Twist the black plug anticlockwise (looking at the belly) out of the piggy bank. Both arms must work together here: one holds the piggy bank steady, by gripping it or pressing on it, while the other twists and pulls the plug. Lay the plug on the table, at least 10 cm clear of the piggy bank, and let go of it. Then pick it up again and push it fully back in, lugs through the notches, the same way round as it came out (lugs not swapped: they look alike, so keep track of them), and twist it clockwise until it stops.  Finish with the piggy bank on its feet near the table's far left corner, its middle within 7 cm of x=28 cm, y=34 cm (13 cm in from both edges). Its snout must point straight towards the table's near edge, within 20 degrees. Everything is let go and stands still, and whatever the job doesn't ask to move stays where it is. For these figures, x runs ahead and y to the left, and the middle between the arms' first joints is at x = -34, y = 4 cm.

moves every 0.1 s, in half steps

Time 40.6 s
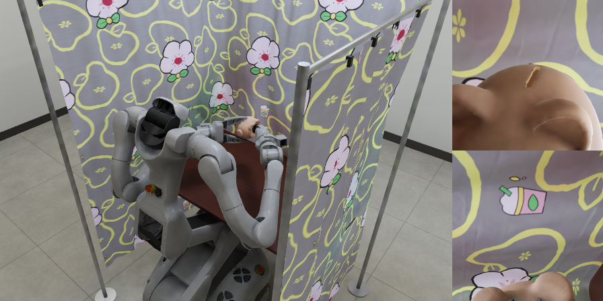C534 R536738645491521597503598479009e518759490 L522741647595509531501403523101e384764566

R510498480504498495500
R516496470507496492500
R497500452505496493500
R479502438504496495500
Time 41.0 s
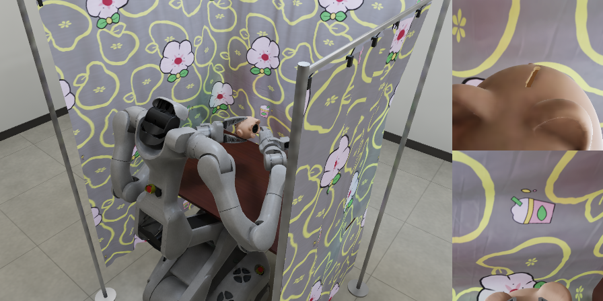C534 R539735637491517598508598484009e514758484 L522741647595509531501403523101e384764566

R457502434
R450504436
R463504462
R481506488
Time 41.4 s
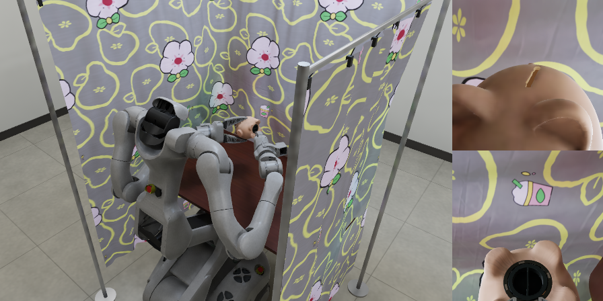C534 R533736628491516598508598484009e506756476 L522741647595509531501403523101e384764566

R493502497
R492500499
R492500499
R494500500
R494500500
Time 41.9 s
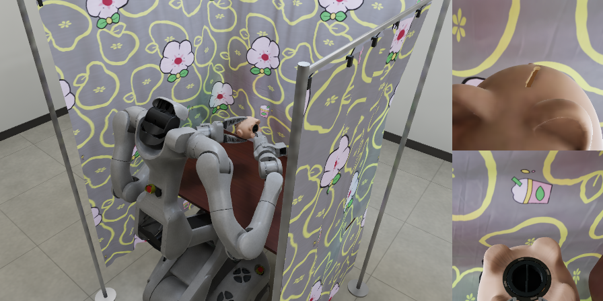C534 R532736628490516598508598485009e505756476 L522741647595509531501403523101e384764566

hold
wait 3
L501502503e502500501
L502508507505498504490e501502503
L501514515510496508490e502502507
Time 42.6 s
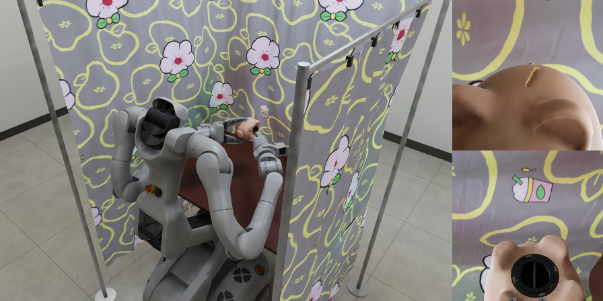C534 R532736628490516598508598485009e505756476 L522743648594511532504402521101e384764566

L502518522515496510490e505504510
L504526529521496512490e505506515
L501534537524494516490e504506517
L499538542526492521490e505506519
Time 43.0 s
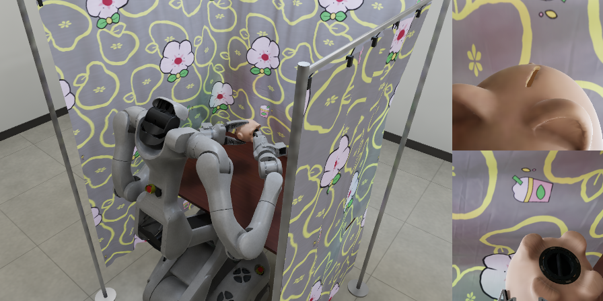C534 R532736628490516598508598485009e505756476 L522750654591516538515401507101e385765569

L498542549529492524490e507508522
L498544549533494526490e507508526
L497548552535496526490e509508527
L493550557536496529490e510508530
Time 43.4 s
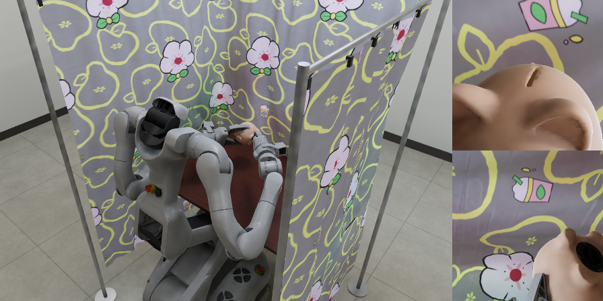C534 R532736628490516598508598485010e505756476 L521761665585524547534407484101e386767573

L488552564535496533490e510508530
L482552568536496535490e511508532
L477550570536496535490e509506531
L472552573536496535490e507506531
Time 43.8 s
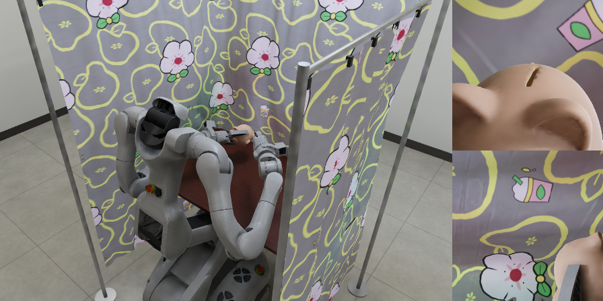C534 R532736628490516598508598485010e505756476 L516773679576532557558427464101e388768579

L467550575533496536490e509506531
L462548576531496537490e511506532
L458542576528496539490e513504533
L453538576524496537490e511504532
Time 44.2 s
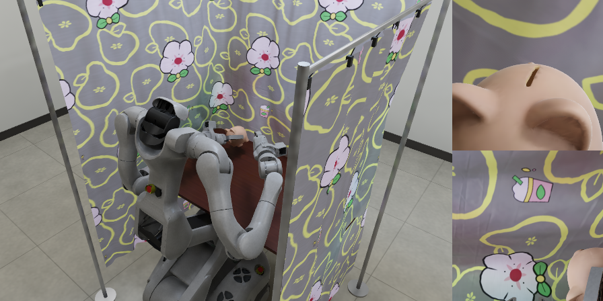C534 R532736628490516598508598485010e505756476 L508784694564539566576455453101e390769585

L450532575523496535490e510502530
L447526572522496532490e507502526
L447522565520496531490e506502524
L448516562517494528490e508500523
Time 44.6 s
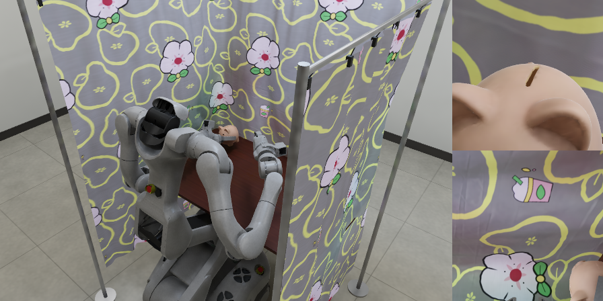C534 R532736628490516598508598485010e505756476 L496790708552542574585483451101e391769590

L452512552514494525490e507500520
L457508546511494521490e505500519
L464504538509496516490e505500515
L474500529506498511490e505500510
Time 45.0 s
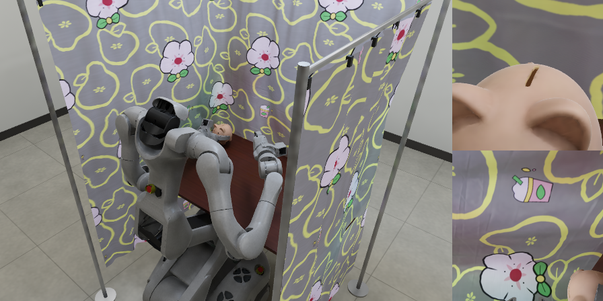C534 R532736628490516598508598485010e505756476 L488793716543544579588499453101e392770593

L483498517504498506490e503500508
L493496508e502500505
L498496506
L498496506
L498496506
L497496503
L497498503
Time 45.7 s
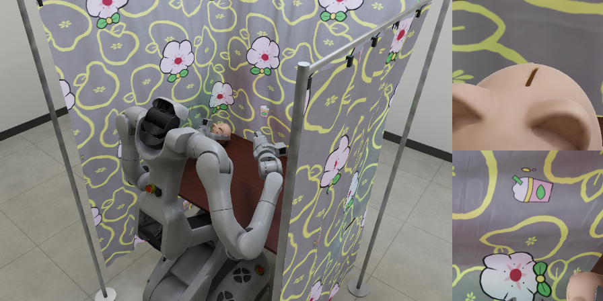C534 R532736628490516598508598485010e505756476 L487793717542543580588501453101e392770594

hold
hold
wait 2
L500512500
L500524500497500501490
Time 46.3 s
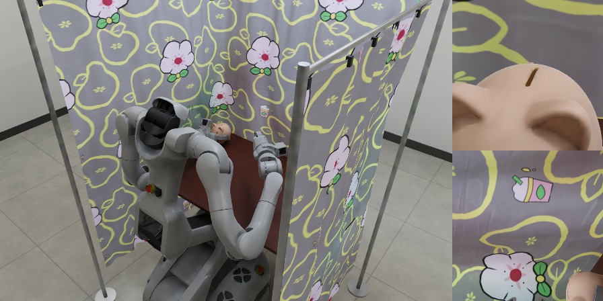C534 R532736628490516598508598485010e505756476 L486794718541543580589501454101e392769594

L499528497
L501522498
L503516499
L503514497
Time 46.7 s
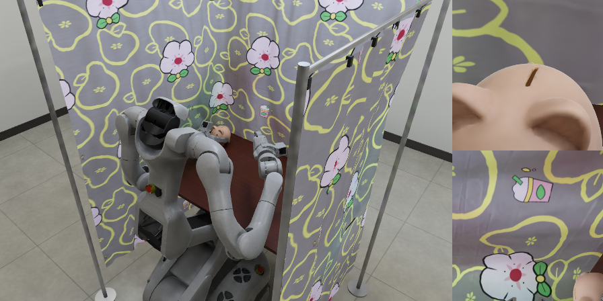C534 R532736628490516598508598485010e505756476 L486797718541544580589501454101e392769593

L501508496
L501504496
L503502497
hold
hold
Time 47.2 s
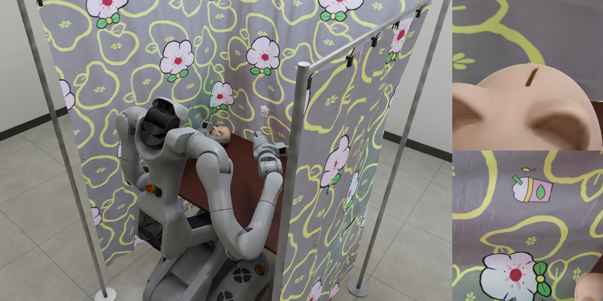C534 R532736628490516598508598485010e505756476 L486798718541544580589501454101e392769593

L503500499500500500520
L503502499500500500520
L499498491500500500519
L493494484
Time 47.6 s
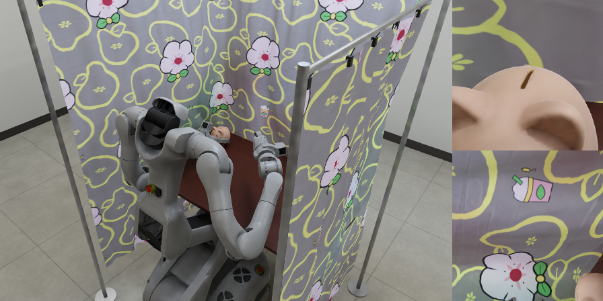C534 R532736628490516598508598485010e505756476 L486797717541544580588501453119e391769592

L484488470
L476484456
L468480443
L463476434
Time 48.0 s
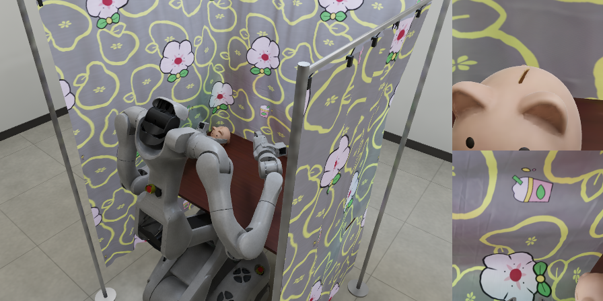C534 R532736628490516598508598485010e505756476 L482792708542543580588501453119e387768585

L465480441
L469486452
L482496474
L491502490
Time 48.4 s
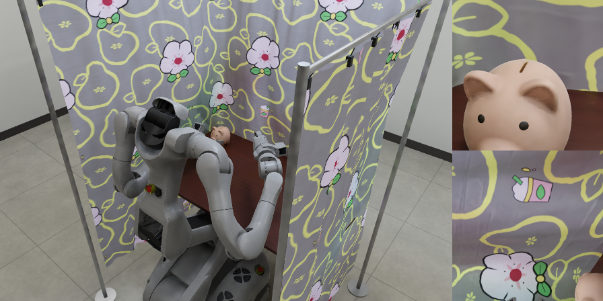C534 R532736628490516598508598485010e505756476 L478789700542544580588501453119e382767579

L496504499
hold
hold
hold
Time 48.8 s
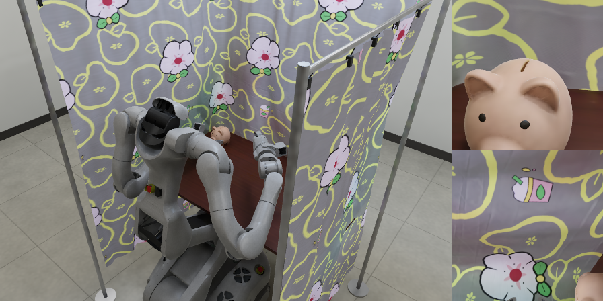C534 R532736628490516598508598485010e505756476 L477789700541544580589501453119e382767578

hold
hold
hold
hold
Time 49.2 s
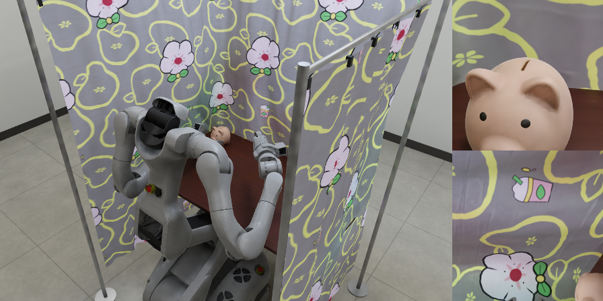C534 R532736628490516598508598485010e505756476 L477790700541544580589501454119e382767578

hold
hold
hold
hold
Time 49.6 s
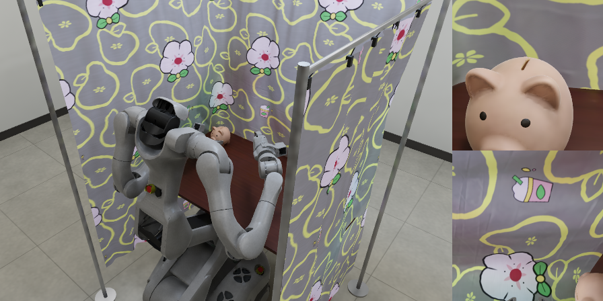C534 R532736628490516598508598485010e505756476 L477790700541544580589501454119e382767578

done
